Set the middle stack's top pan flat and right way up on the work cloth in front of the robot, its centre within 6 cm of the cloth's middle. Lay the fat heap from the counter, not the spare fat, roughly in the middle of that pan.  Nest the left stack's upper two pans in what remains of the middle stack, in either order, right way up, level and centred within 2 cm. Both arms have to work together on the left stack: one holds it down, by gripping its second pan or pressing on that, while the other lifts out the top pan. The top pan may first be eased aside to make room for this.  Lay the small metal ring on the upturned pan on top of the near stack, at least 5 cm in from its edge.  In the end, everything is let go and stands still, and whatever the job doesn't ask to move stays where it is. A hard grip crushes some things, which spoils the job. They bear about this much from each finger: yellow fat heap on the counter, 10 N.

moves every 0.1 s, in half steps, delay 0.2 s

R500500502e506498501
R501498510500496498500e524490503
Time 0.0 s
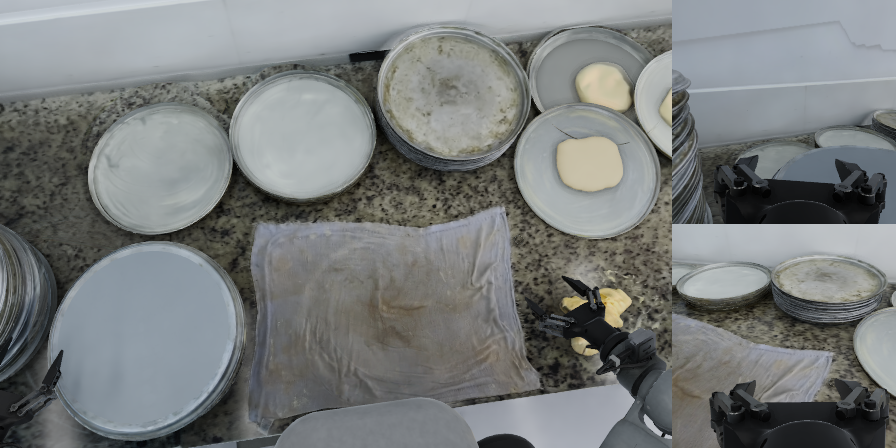C571 R602778310459557571587502548090e586759183 L377737276521523595598501478090e427760162

R500498518499490496500e549480508
R500500528497484494500e573468513
R497500536495480491500e592454522
R497504542493478489500e605440530
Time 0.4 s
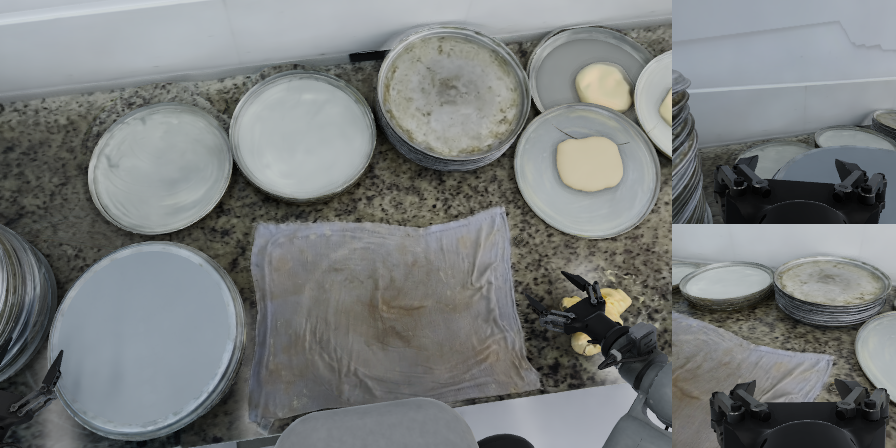C571 R602777313457557570585501552090e592756184 L377737276521523595598501478090e427760162

R492510545492476487500e614424539
R490518545488474486500e618410552
R488526543486472486500e616398567
R488534543484474484500e608388583
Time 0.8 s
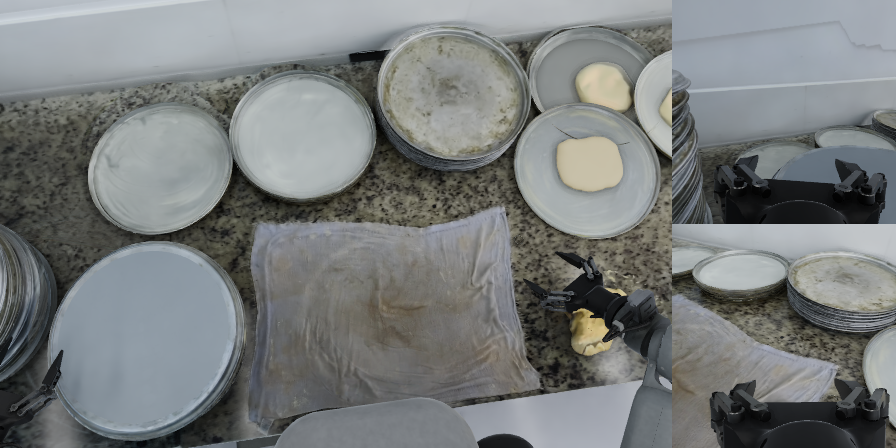C571 R600778322451562561577499564090e611744191 L377737276521523595598501478090e427760162

R491542539480476481500e597382595
R491548535478476481500e583376610
R498552534479480479500e565376619
R504558533479482477500e546380625
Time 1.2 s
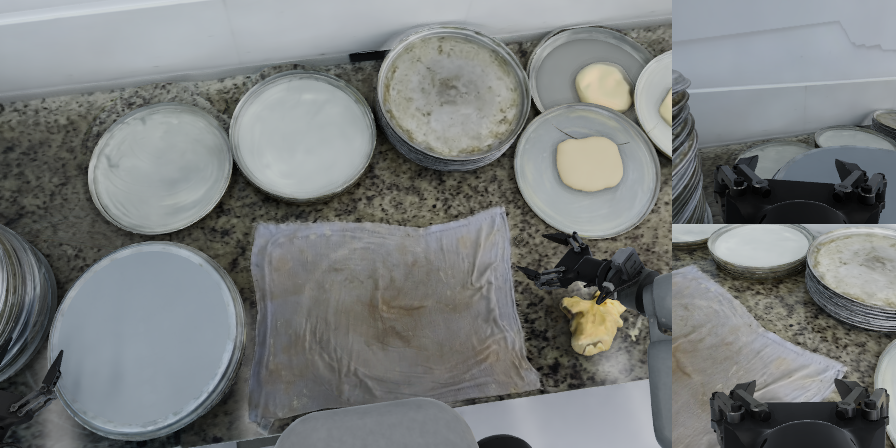C571 R598784331448573545566500575090e631723207 L377737276521523595598501478090e427760162

R508556529479484477500e526388628
R515554528481486475500e510398626
R515548528485488476500e495410618
R515542526487488476500e486424609
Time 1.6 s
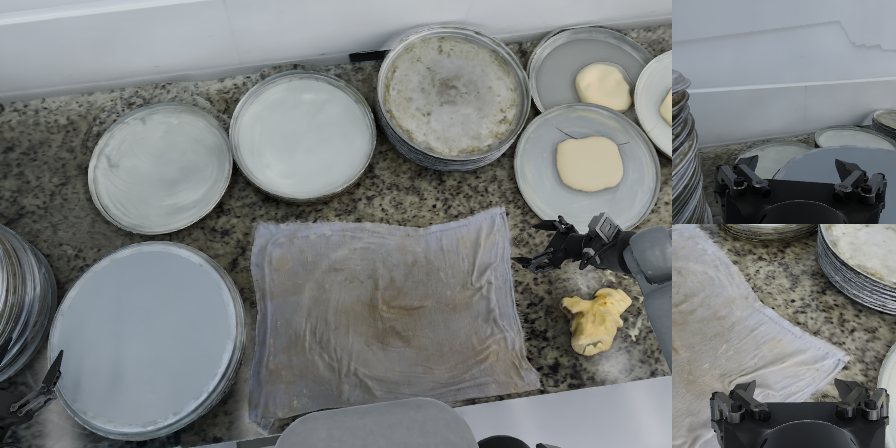C571 R599794339455584530558502582090e639701230 L377737276521523595598501478090e427760162

R513538522489490478500e479438596
R513526522492492483500e478450578
R511514522496494487500e480464558
R508510513499496492500e487480535
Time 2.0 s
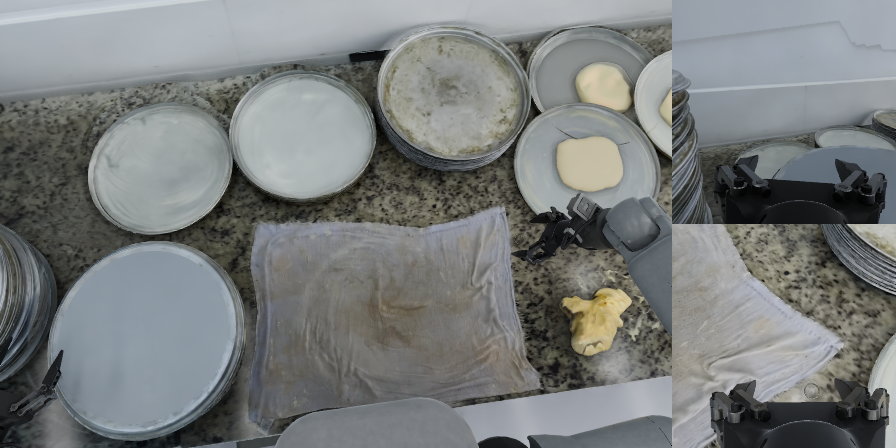C571 R601802344466592520553501585090e637687249 L377737276521523595598501478090e427760162

R504508502e494492515
hold
hold
hold
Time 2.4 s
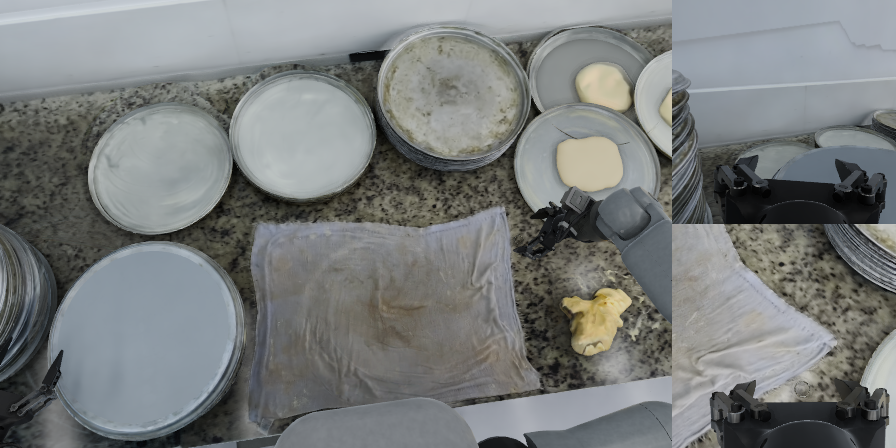C571 R602803346470594519551499586090e635683256 L377737276521523595598501478090e427760162

hold
R504500502500500500460
R508502503500500500460
R506504501498500500460
R506506499498500500470
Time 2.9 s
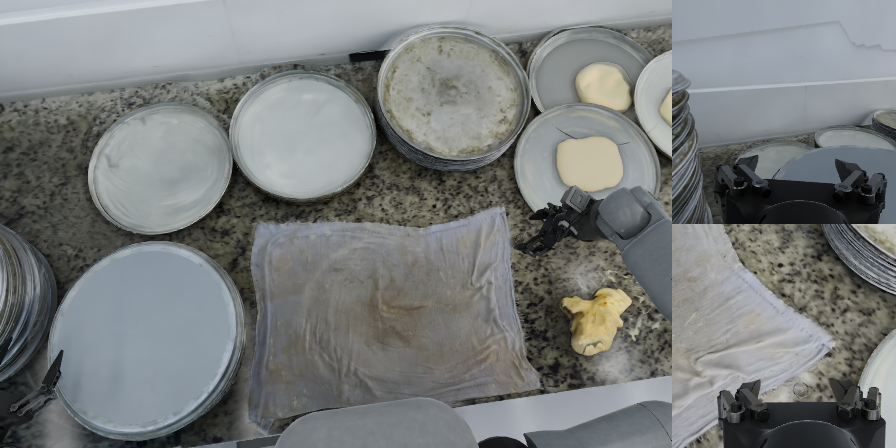C571 R603803347470593519551499586071e635683256 L377737276521523595598501478090e427760162

R508506499498500500481
R506504499498500500491
R506504499
R508504501
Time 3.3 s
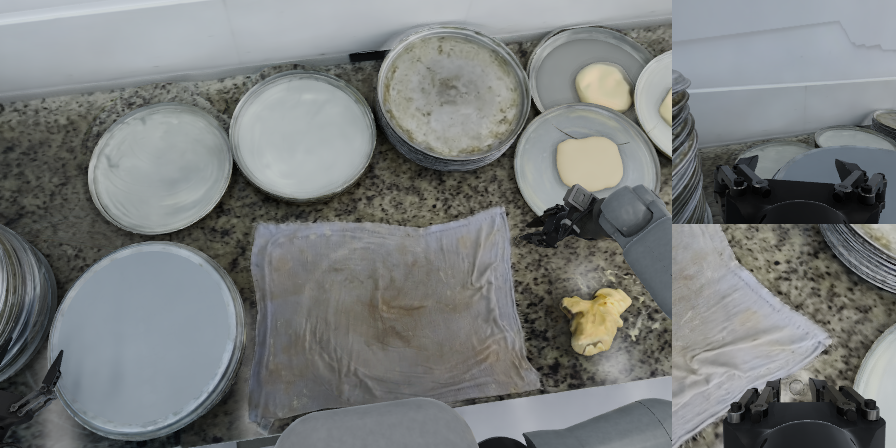C571 R604804347470594519551499586033e634682257 L377737276521523595598501478090e427760162

R506504499
R502508496
R501512496
R500514498
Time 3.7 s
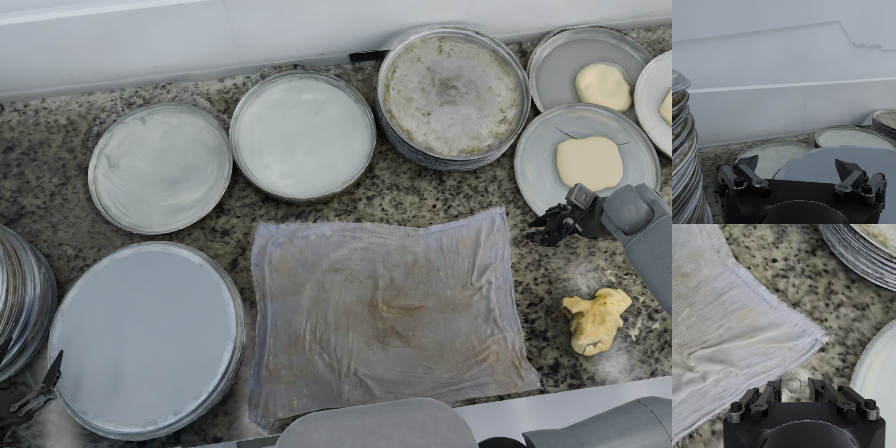C571 R605804348470594518551500586032e634682258 L377737276521523595598501478090e427760162

R500512498
R500510498
R502512498
R500512500
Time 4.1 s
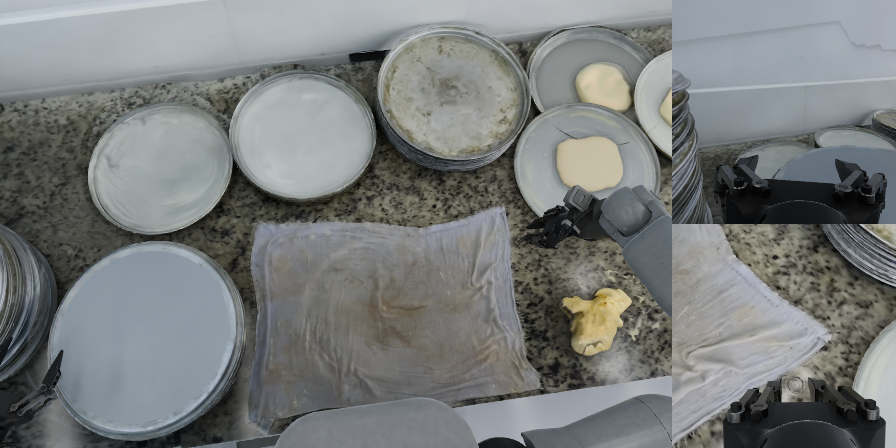C571 R605806347470594518551500586032e633682260 L377737276521523595598501478090e427760162

R500512498
R500510500
R500510500
R500512500
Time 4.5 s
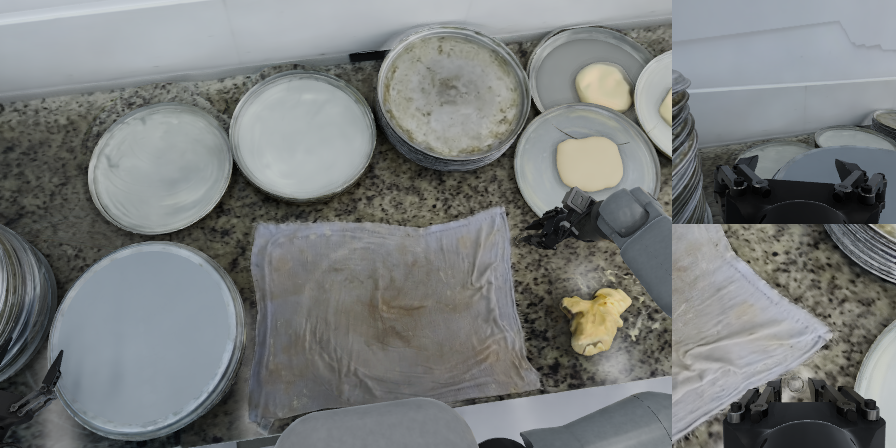C571 R605808347470594518551500586032e633682261 L377737276521523595598501478090e427760162

R500512498
R502512498
R500510500
R500512500
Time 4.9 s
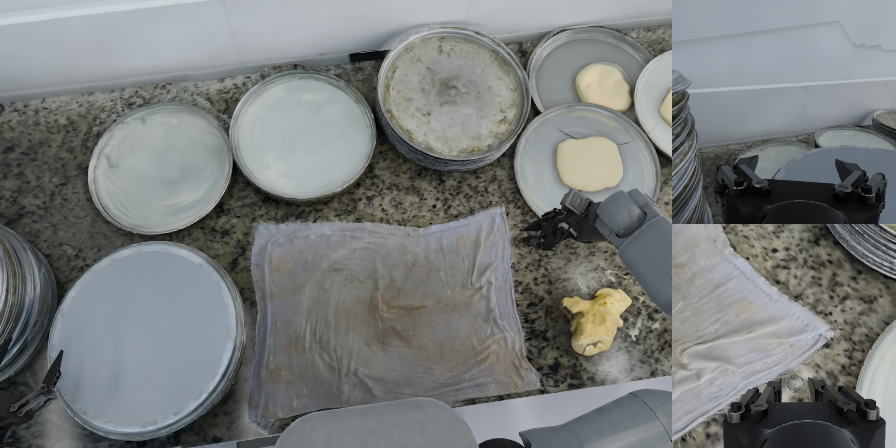C571 R605810347470594518551500586032e632682262 L377737276521523595598501478090e427760162

R500508498
R500508498
R500510500
R500512498
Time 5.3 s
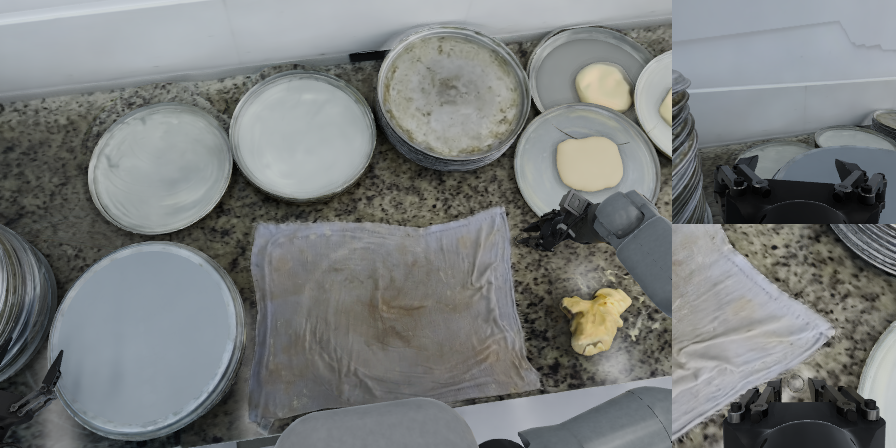C571 R605812347470594518551500586032e632682264 L377737276521523595598501478090e427760162

R500512498
R500512500
R500512500
R500512498
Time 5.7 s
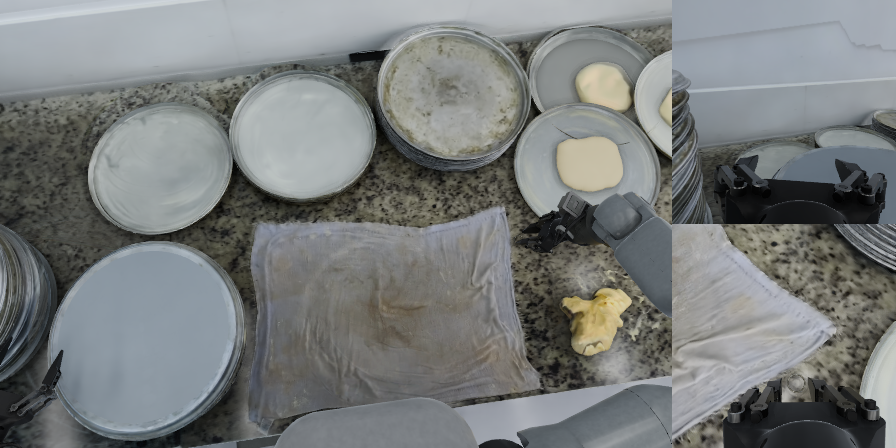C571 R605814347470594518551500586032e631683265 L377737276521523595598501478090e427760162

R500510498
R500510500
R500510500
R500512498
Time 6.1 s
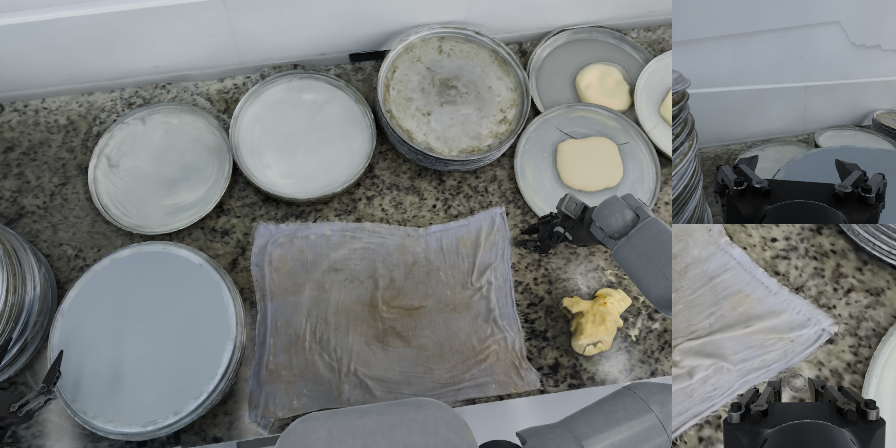C571 R605816347470594518551500586032e630683266 L377737276521523595598501478090e427760162

R500512498
R500512500
R500512500
R500512500
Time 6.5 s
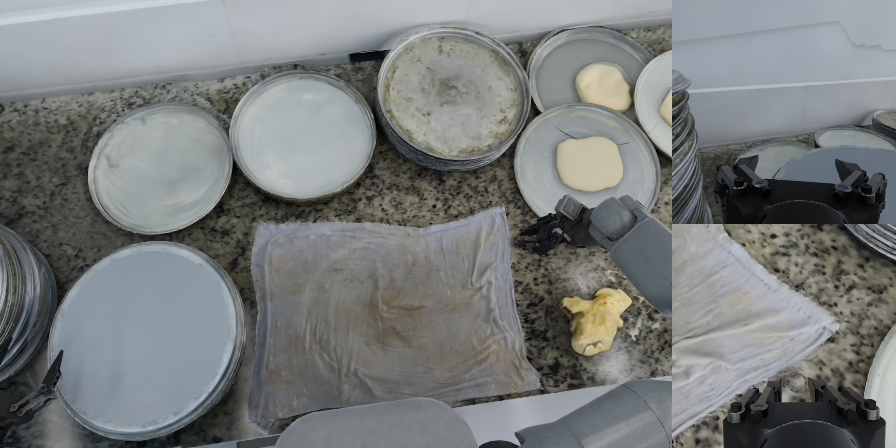C571 R605818347470594518551500586032e630683267 L377737276521523595598501478090e427760162

R501514496
R500500500500500500500
hold
hold
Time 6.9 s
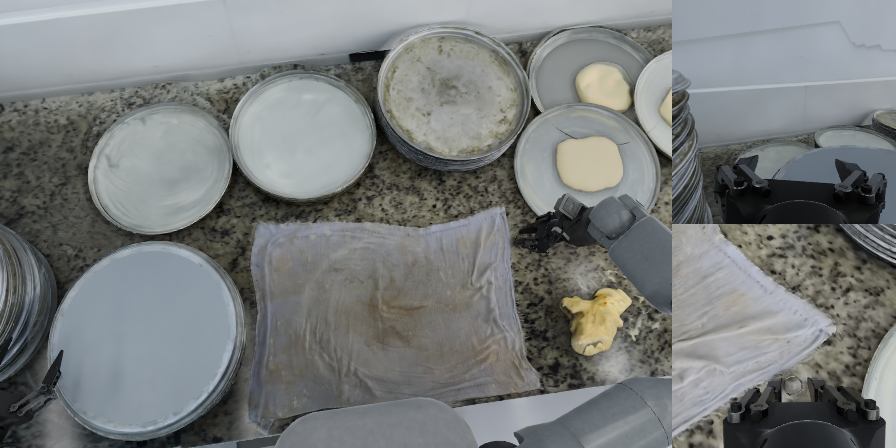C571 R605818349470593519551499586031e629684268 L377737276521523595598501478090e427760162

hold
R501500494498500500469
R502500488498500500469
R501500490498500500480
R503502494500500500479
R500492498500500500479
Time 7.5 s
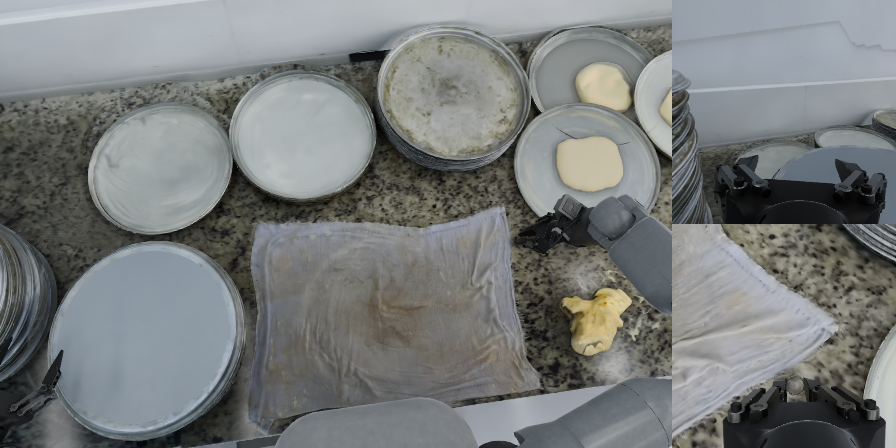C571 R605818348470594518551500586021e629684268 L377737276521523595598501478090e427760162

R500484498
R500460500
R500442500
R499422506
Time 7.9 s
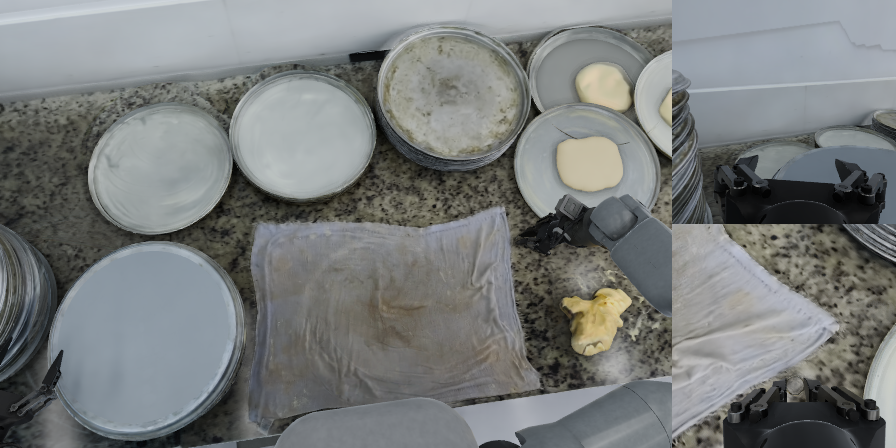C571 R605816347470594518551500586021e631683266 L377737276521523595598501478090e427760162

R497412508
R497442510
R495476509
hold
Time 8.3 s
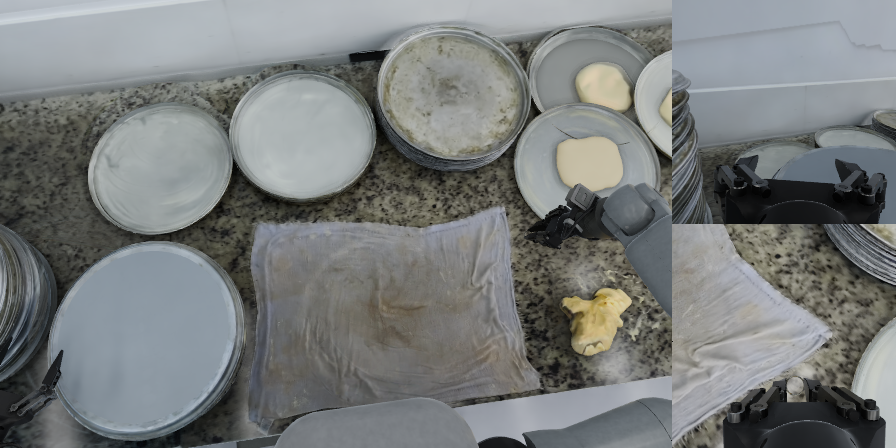C571 R605802347471594517551500586022e634682257 L377737276521523595598501478090e427760162

hold
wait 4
R489492509502498500490e498496504
R457472535506494501490e491486519
R410440571514490504490e478470542
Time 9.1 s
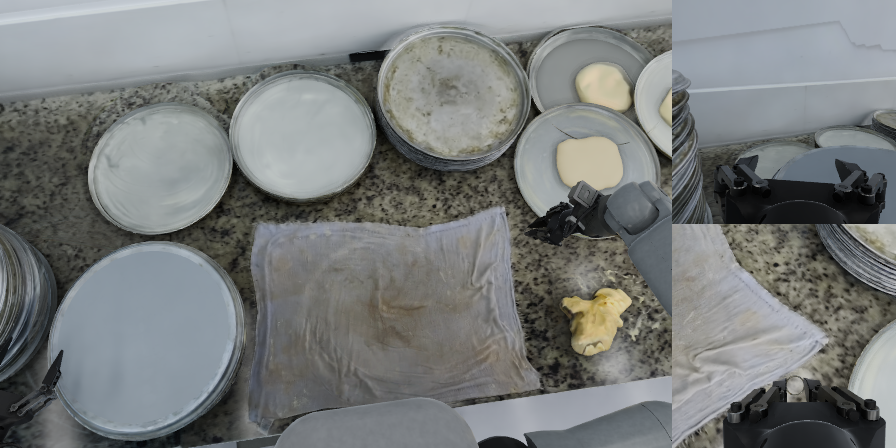C571 R605801347470594518551500586022e634682257 L377737276521523595598501478090e427760162

R356408596519482509490e465454564
R307386602521476511490e449442580
R257370598523470511490e431432594
R215364570521464513490e412426600
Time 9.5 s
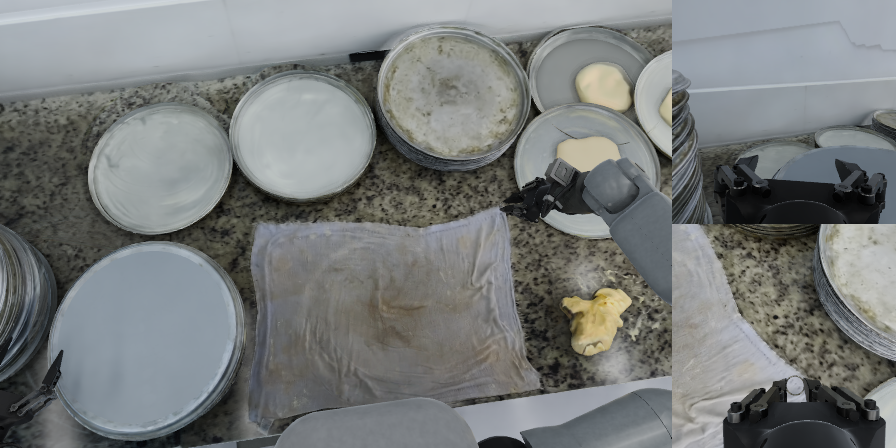C571 R584788361464590524545494589022e630676265 L377737276521523595598501478090e427760162

R315418530511476507490e439452563
R300426500509474507490e430452561
R229410473508470513490e400440574
R286428468507472509490e420454556
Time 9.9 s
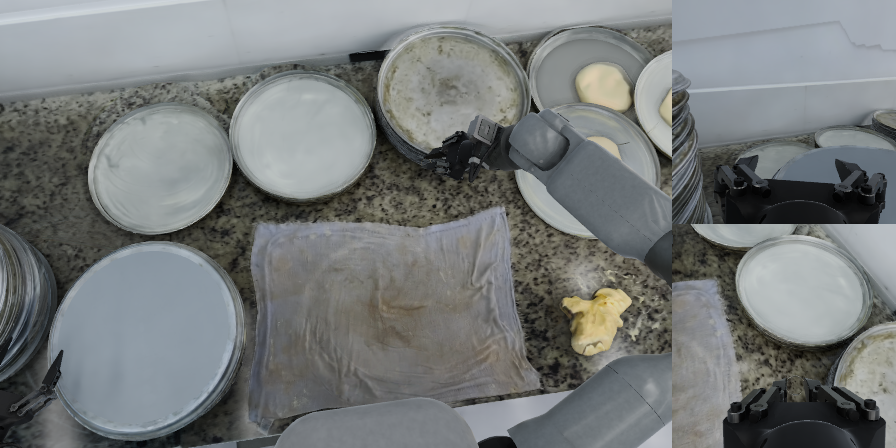C571 R540766373452584527530487595022e616664280 L377737276521523595598501478090e427760162

R289444434503472506490e411456551
R241442394500470512490e382448555
R299456403501470508490e406460542
R322474380498472504490e401466534
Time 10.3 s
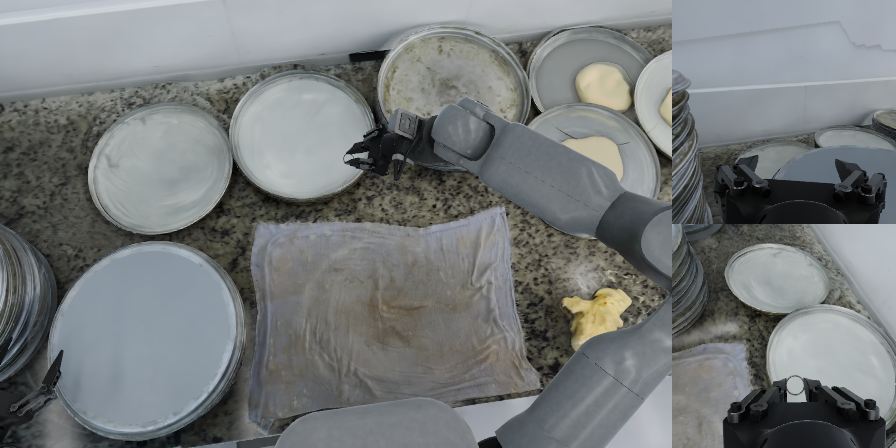C571 R495752364441578521515486598022e601656290 L377737276521523595598501478090e427760162

R295478338491472505490e377464534
R342486363494472503490e404472524
R373502357494476499490e405478516
R367506329490478499490e392478512
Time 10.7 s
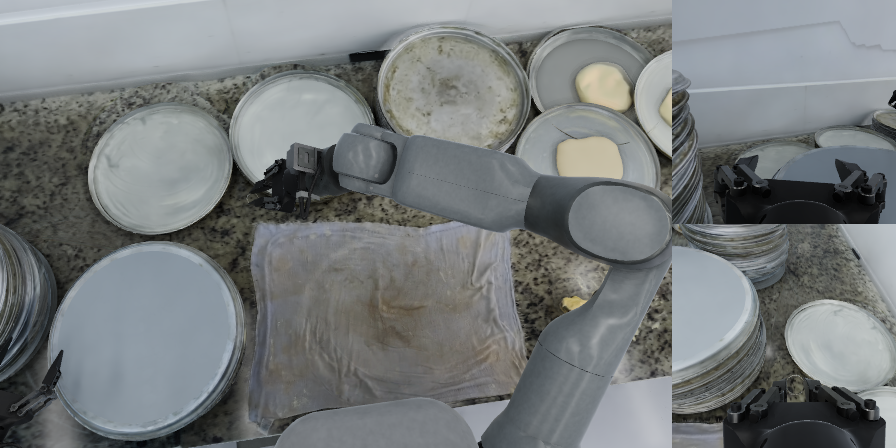C571 R456745339434575506497489599022e579648298 L377737276521523595598501478090e427760162

R363514285488470498490e376478510
R403520318490476497490e395486503
R437518363493482495490e421492500
R465512415494488497490e452496498
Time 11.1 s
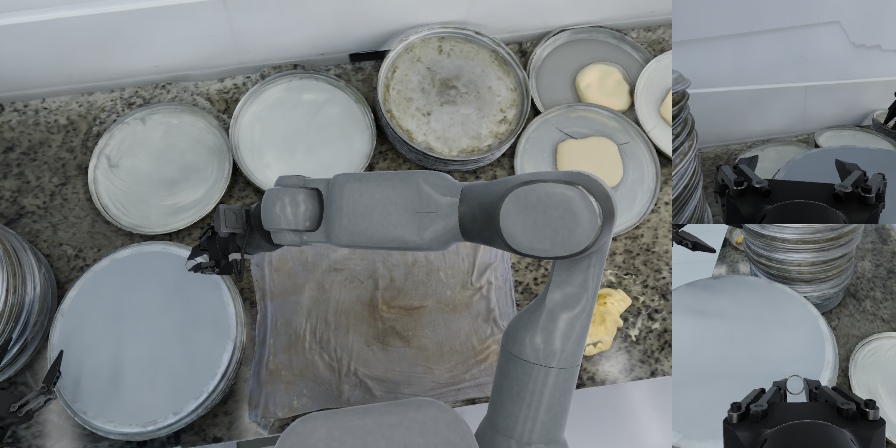C571 R432746307435575491482496598022e561644300 L377737276521523595598501478090e427760162

R485506464498494500490e478500499
R495502489
R496500498
R496500498
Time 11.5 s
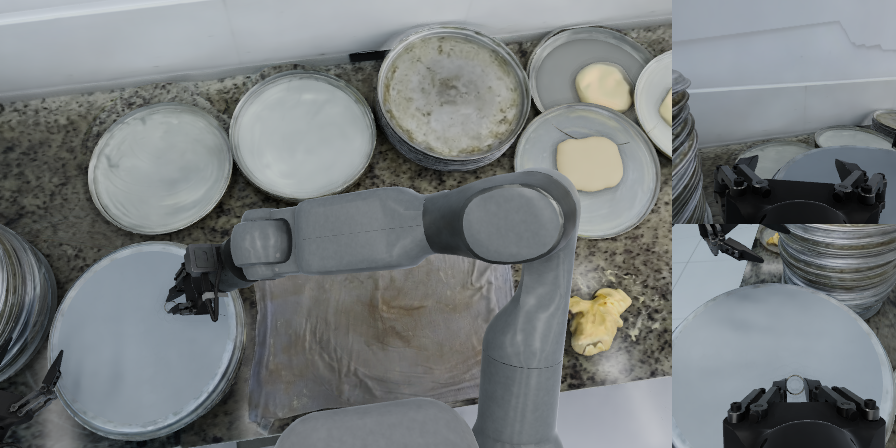C571 R426748292437576484476500597022e551643300 L377737276521523595598501478090e427760162

R496500498
R496500498
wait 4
R500520500
R500540500
R504548499e502550529
R504542499e508556531
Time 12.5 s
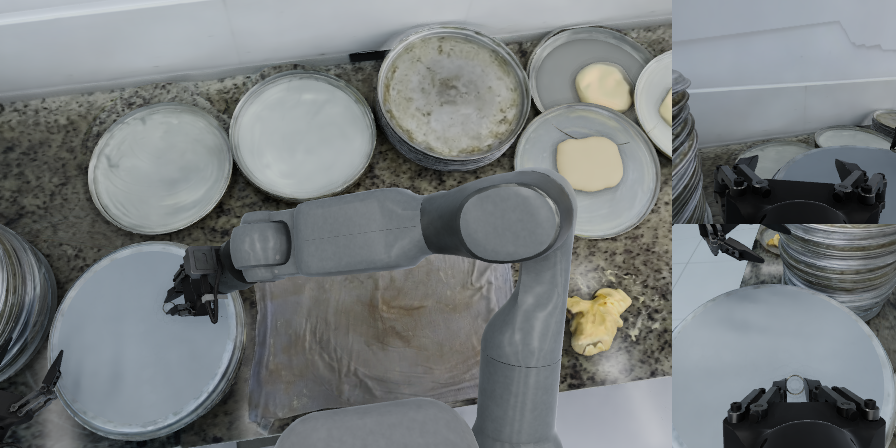C571 R425750292436575485475499597022e551644301 L377737276521523595598501478090e427760162

R500526498
R500520502
R499510504e509524511
R502506502e509520509
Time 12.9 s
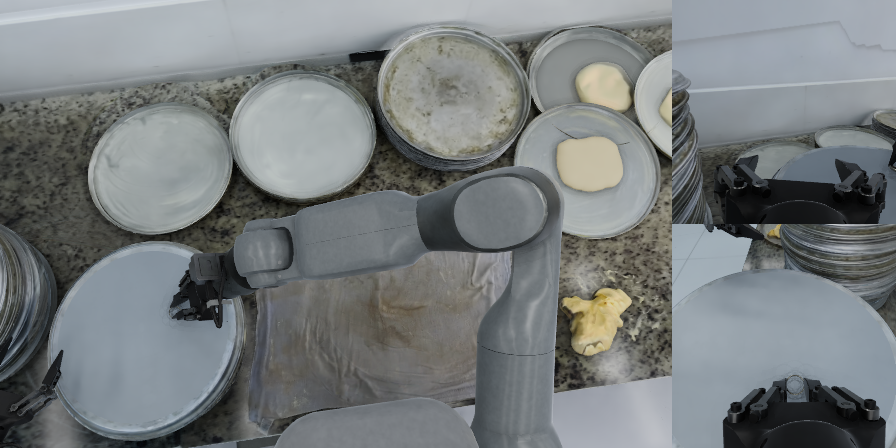C571 R425757292437576484475499597022e551652305 L377737276521523595598501478090e427760162

R502500500498502500514
R504500501498502498511
R504500501500500498509
hold
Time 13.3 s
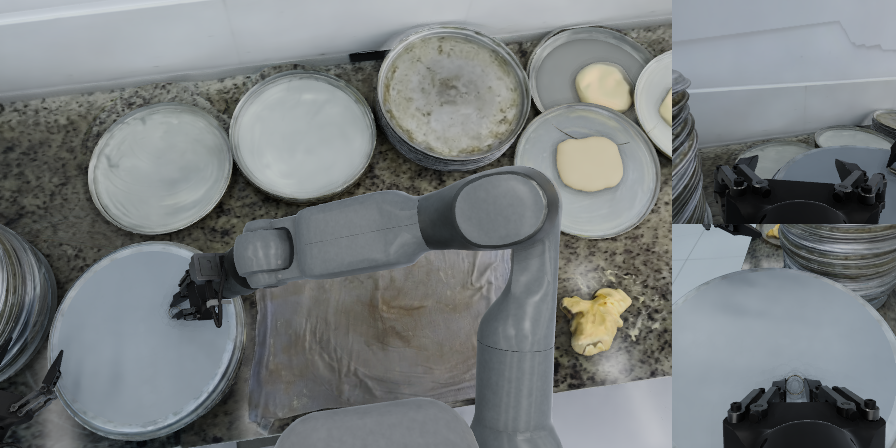C571 R425758292437576484476500597026e552654306 L377737276521523595598501478090e427760162

hold
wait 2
R500488500
R500478500
R512456516e533492496
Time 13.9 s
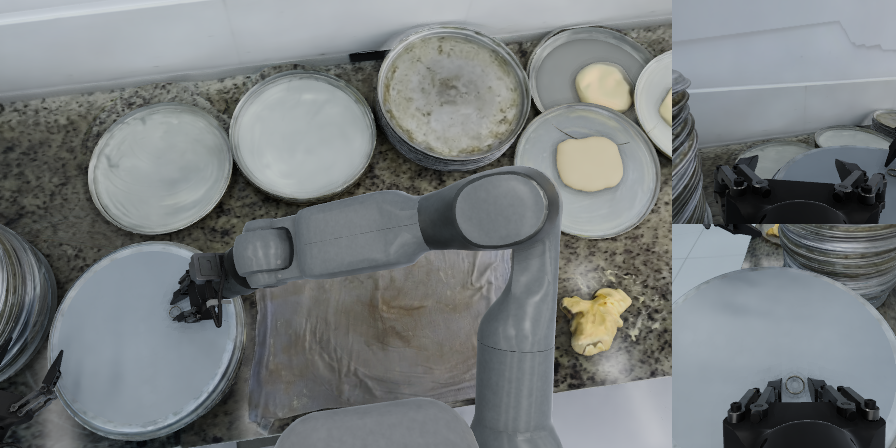C571 R426758292437576484476500597031e553654306 L377737276521523595598501478090e427760162

R528444530e552486491
R538450547500502502487
R547468555500502502487
R549480559500502500490
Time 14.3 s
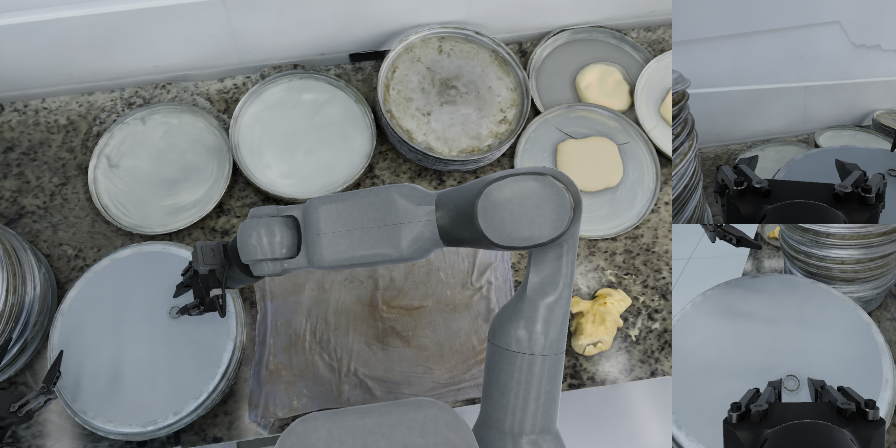C571 R429750295438576483475500597030e558652305 L377737276521523595598501478090e427760162

R535486545
R527490538
R528496532
R526496534
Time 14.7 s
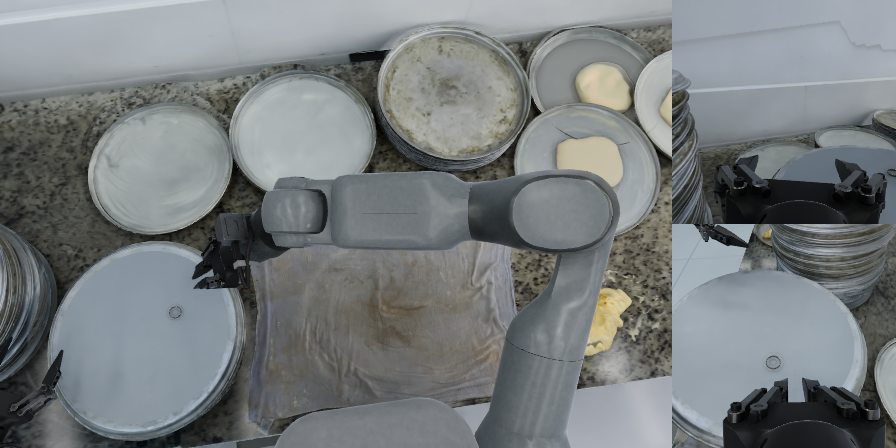C571 R437746303438576483475501597019e566650303 L377737276521523595598501478090e427760162

R523496527e515488490
R518498520e511488491
R516498518
R512498516
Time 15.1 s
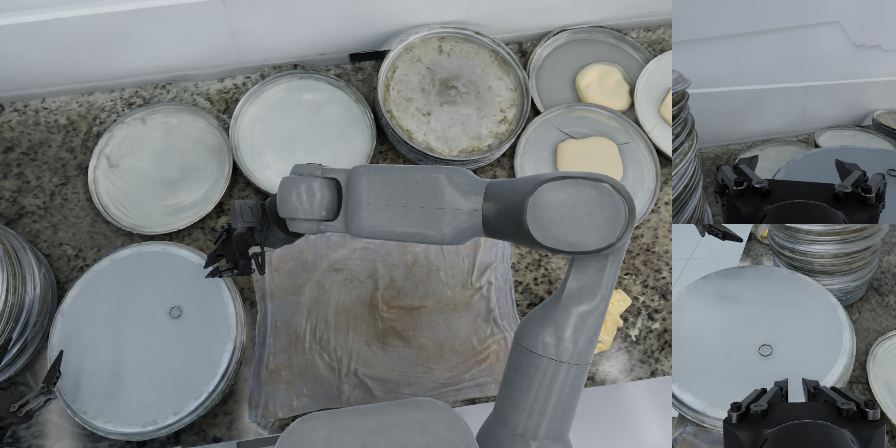C571 R442746308437576483475501597019e570649302 L377737276521523595598501478090e427760162

R508498513
R507500511
R507500511
R509498511
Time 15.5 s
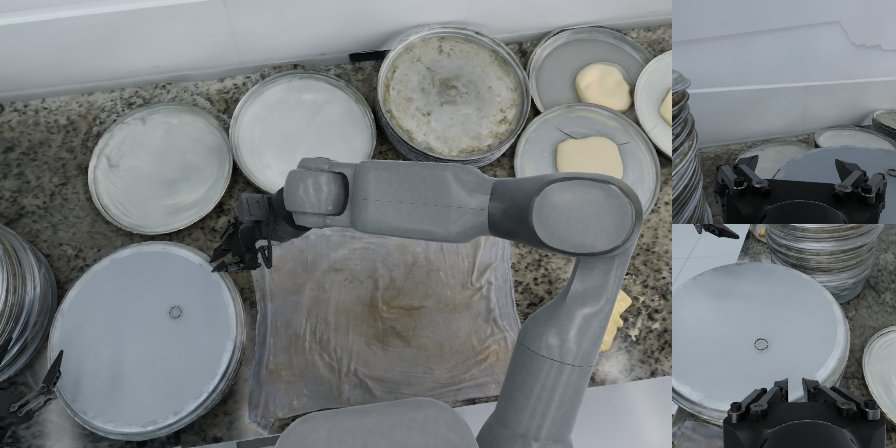C571 R444745310438576483475501597019e571649301 L377737276521523595598501478090e427760162

R509498511
R505500509
R501500504
hold
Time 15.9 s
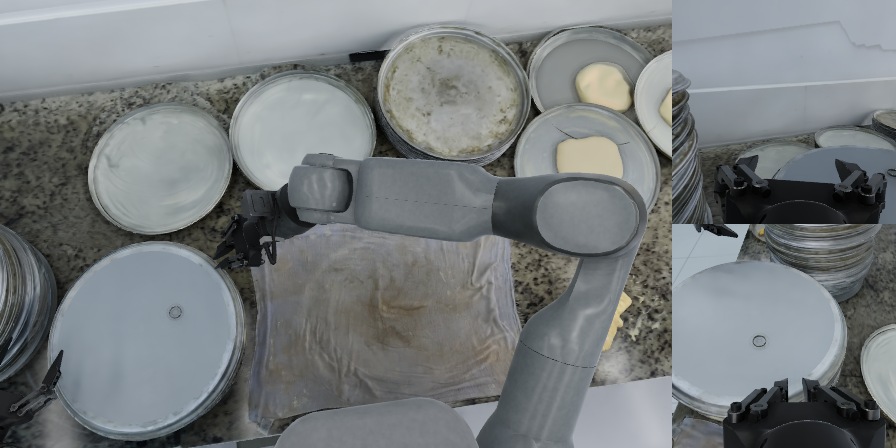C571 R446745312437576484475501597019e572649301 L377737276521523595598501478090e427760162

hold
R503508508502502500500e502502500
R511530526508506497500e500506502
R524562546513510492500e495510507
R540590562518514486500e489516511
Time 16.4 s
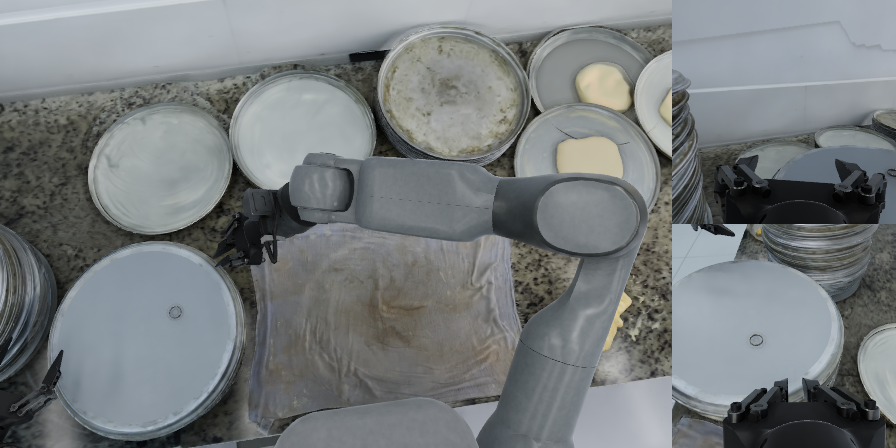C571 R446746314437577486476499597019e572649301 L377737276521523595598501478090e427760162

R554610578525516481500e484520514
R568622585529516478500e480524516
R579624589533514478500e478526517
R591622588537512477500e476528517
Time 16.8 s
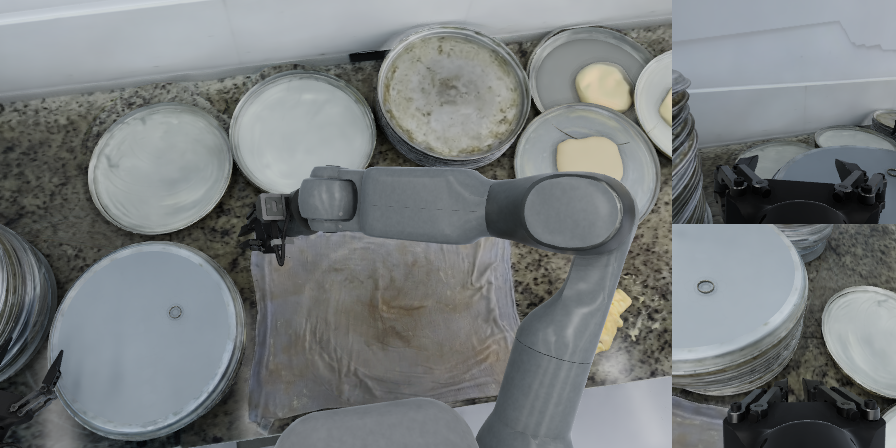C571 R455763329445583506486484598019e571652303 L377737276521523595598501478090e427760162

R598612585540508475500e476532517
R599598577540504475500e476534517
R592582568539502479500e476534517
R585568557539498481500e476532515
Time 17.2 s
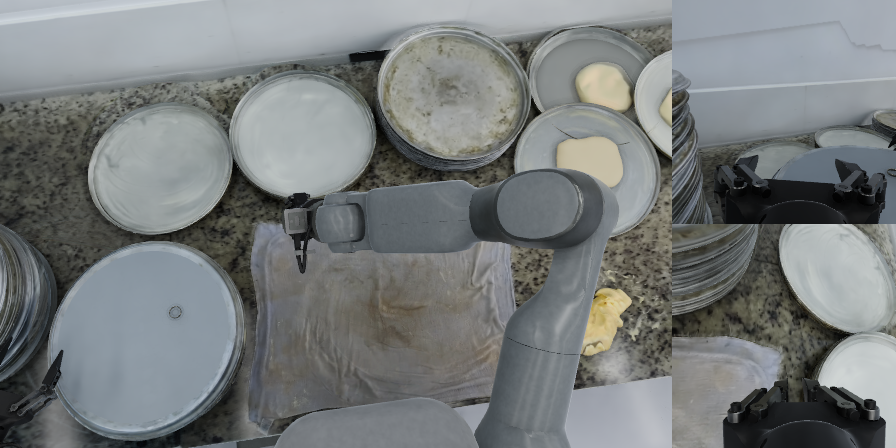C571 R473784350459584536490457590019e567657306 L377737276521523595598501478090e427760162

R575554542537494483500e476532513
R562540532532492484500e478530511
R548528520528492487500e481526510
R533520512523492491500e485522508
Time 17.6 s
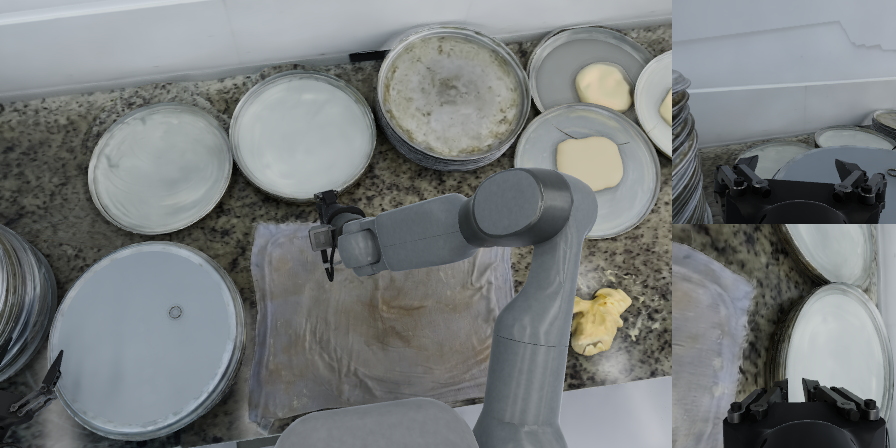C571 R489795363468575559482435573019e563663309 L377737276521523595598501478090e427760162

R522516503515492494500e487518506
R512512500509494495500e492510503
R504506499e496504501
R501504496
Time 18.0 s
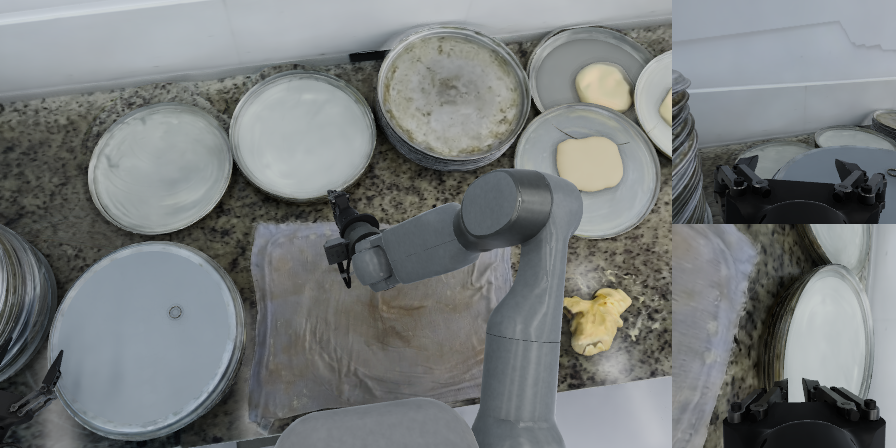C571 R495797366469567568475425562019e560667310 L377737276521523595598501478090e427760162

hold
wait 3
R502518502
R503532506
R505536507
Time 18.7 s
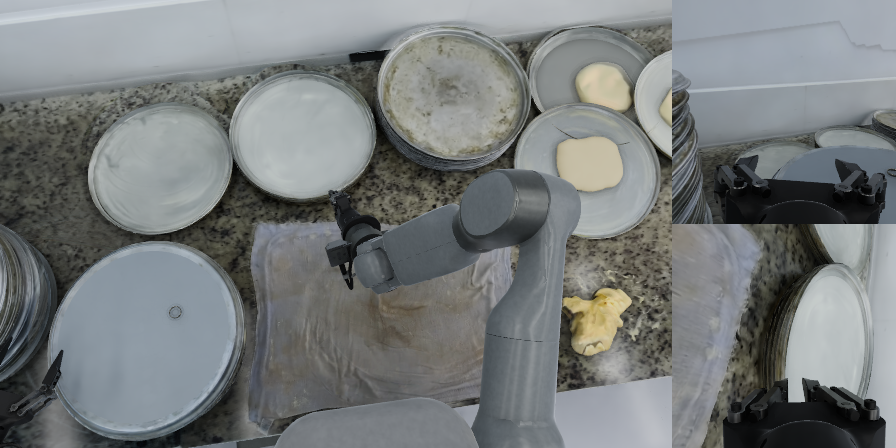C571 R495798366469566568474425561019e560668310 L377737276521523595598501478090e427760162

R503524504
R500510502e510514501
Re510506501
R497500510
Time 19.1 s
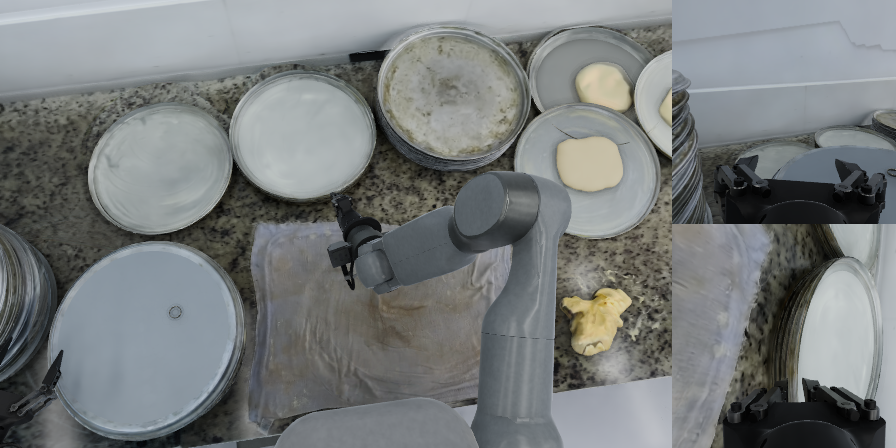C571 R496803367469566568473425561019e559672311 L377737276521523595598501478090e427760162

R496500516
R492498515
R491500511
R491500509
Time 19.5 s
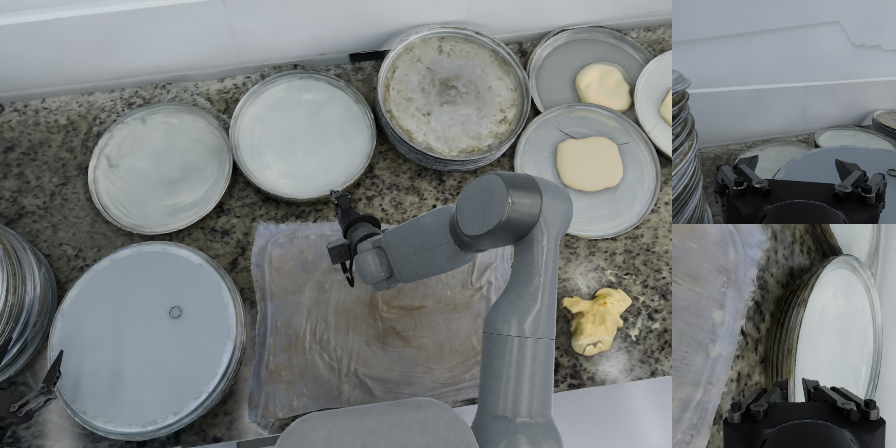C571 R496804369469566568473425561019e560673311 L377737276521523595598501478090e427760162

R493500509
R493500507e510508501
R493500505e512508502
R497498508
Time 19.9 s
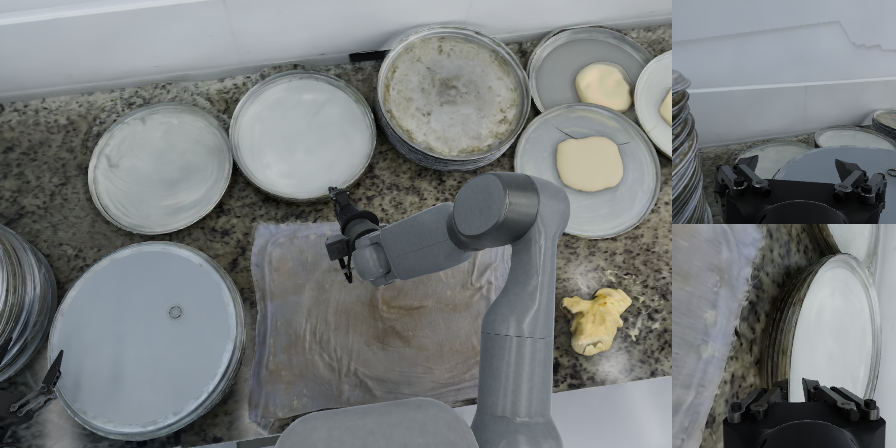C571 R495804371469566568473425561019e559673312 L377737276521523595598501478090e427760162

R497498508
R497496506
R498498504500502502481
R500500502500502502481
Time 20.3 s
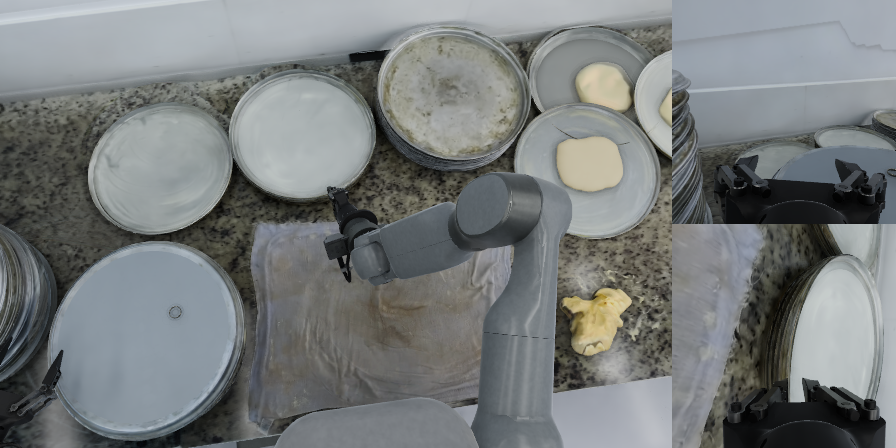C571 R494804371469567568473425561019e560674312 L377737276521523595598501478090e427760162

R499496504502500502490
R499496506
R499496504
R499496504
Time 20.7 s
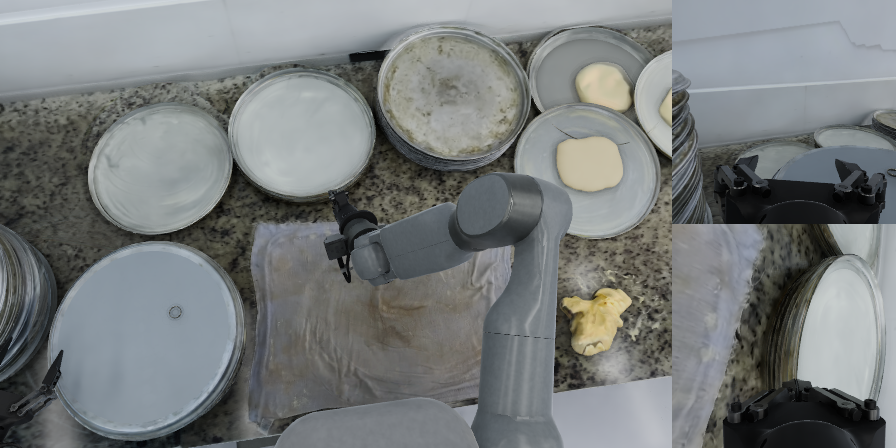C571 R494804371469567568474425561003e560675312 L377737276521523595598501478090e427760162

R499496504
R499498504
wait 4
R503488492
R506476485
R511470475
R514468472
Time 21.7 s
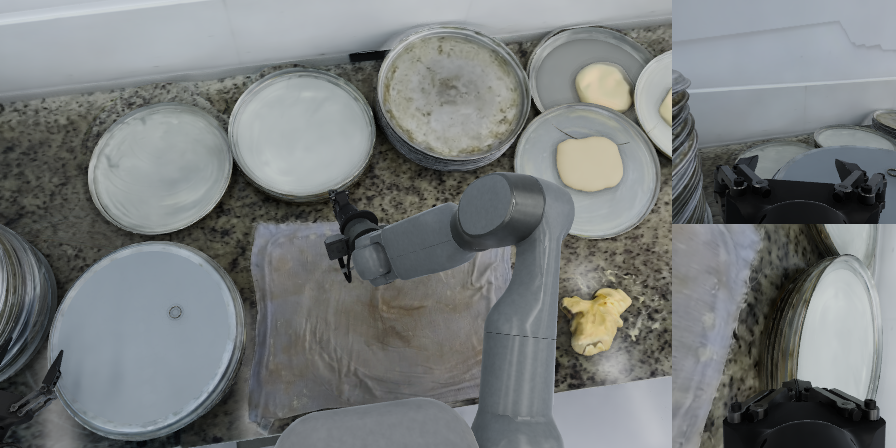C571 R495803370469566568474425561003e561674311 L377737276521523595598501478090e427760162

R517484466
R517498466
R516510468e496494499
R514514472e490496501
